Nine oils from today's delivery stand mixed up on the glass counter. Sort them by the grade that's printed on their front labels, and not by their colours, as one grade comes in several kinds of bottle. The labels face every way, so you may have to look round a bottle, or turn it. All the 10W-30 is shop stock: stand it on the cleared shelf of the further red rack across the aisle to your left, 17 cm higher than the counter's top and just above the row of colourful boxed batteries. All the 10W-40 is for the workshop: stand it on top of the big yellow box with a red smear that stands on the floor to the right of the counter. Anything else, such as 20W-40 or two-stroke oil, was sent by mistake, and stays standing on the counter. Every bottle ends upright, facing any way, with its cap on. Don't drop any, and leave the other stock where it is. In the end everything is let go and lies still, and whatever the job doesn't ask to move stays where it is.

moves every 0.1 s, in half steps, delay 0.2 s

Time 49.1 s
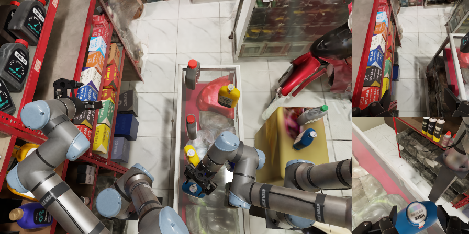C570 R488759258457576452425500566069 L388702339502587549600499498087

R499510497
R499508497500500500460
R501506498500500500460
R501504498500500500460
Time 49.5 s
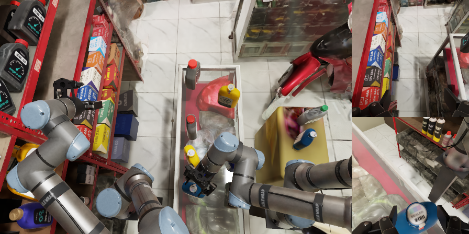C570 R488759258457576452425500566069 L388702339502587549600499498087

hold
R501502498500500500460
R503502499500500500460
R503502499500500500462
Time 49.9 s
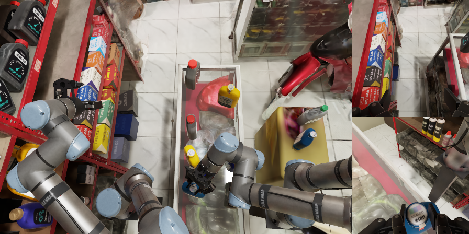C570 R488760258457576452425500566038 L388702339502587549600499498087

R502502501501500498462
R502502501501500498462
hold
hold
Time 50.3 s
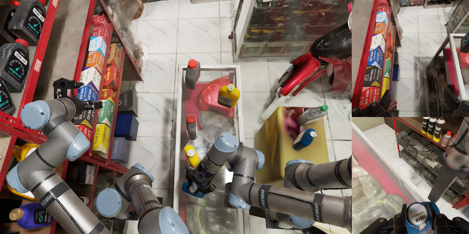C570 R488760258457576452425500566038 L388702339502587549600499498087

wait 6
R502482501
R502462501
R511426512
R518392524
R534370542
R548360557
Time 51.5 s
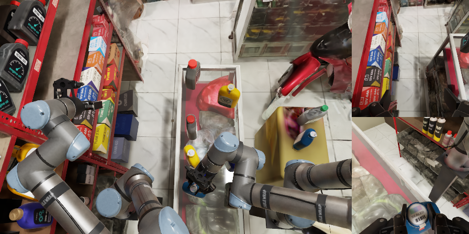C570 R489755258458577452425500566038 L388702339502587549600499498087

R558354568
R563352574
R568352578
R570350579
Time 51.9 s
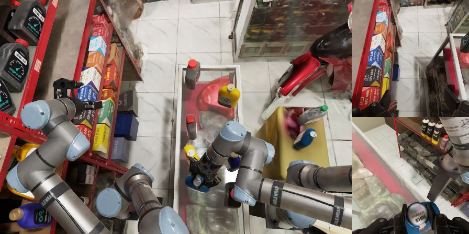C570 R494739265458577452425500566038 L388702339502587549600499498087

R553384560
R553384560
R555382561
R557376565
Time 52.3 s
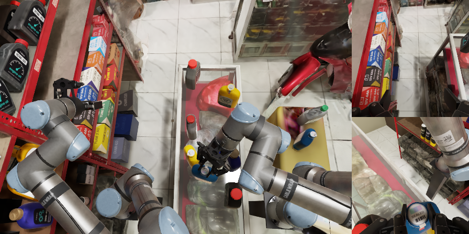C570 R501725273458577452425500566038 L388702339502587549600499498087

R559372569
R553388560
R546404550
R533432534
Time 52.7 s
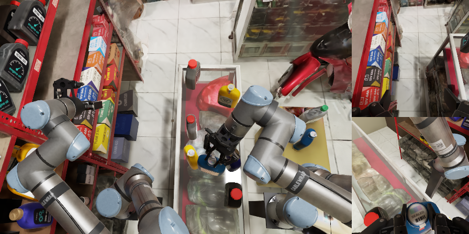C570 R508710282458577452425500566038 L388702339502587549600499498087

R520456521
R509474511
R504484505
R502490504
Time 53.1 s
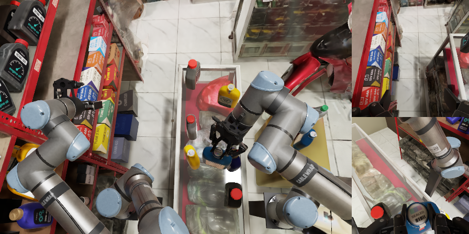C570 R512703286458577452425500566038 L388702339502587549600499498087

R502492501
R500494500
hold
hold
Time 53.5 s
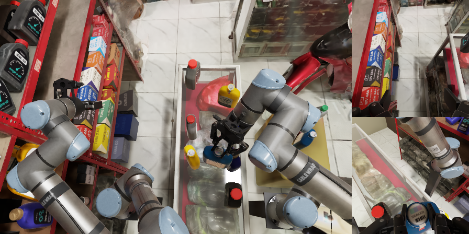C570 R512702286458577452425500566038 L388702339502587549600499498087

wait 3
R504500505
R511500519500506500490
R527500542500514500490
R545498569500526500490
R569496595500536500490
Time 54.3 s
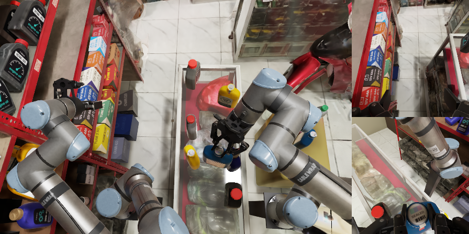C570 R513701287457577453426500567038 L388702339502587549600499498087

R594494619500546500490
R620492637500554500490
R648492648500562500490
R677490653500570500490
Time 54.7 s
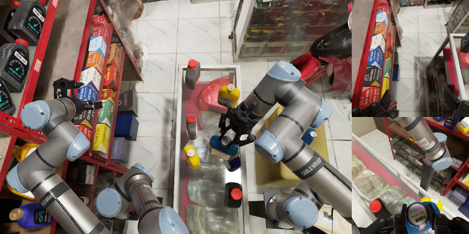C570 R521701299450577460437500578038 L388702339502587549600499498087

R702490651498576499490
R728490642498580499490
R681492603498562499490
R696492592500564500490
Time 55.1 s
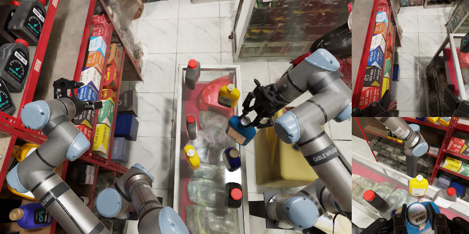C570 R539699315441577474459500591038 L388702339502587549600499498087

R712492576500568500490
R740492566500574500490
R695494547500560500490
R708494532500564500490
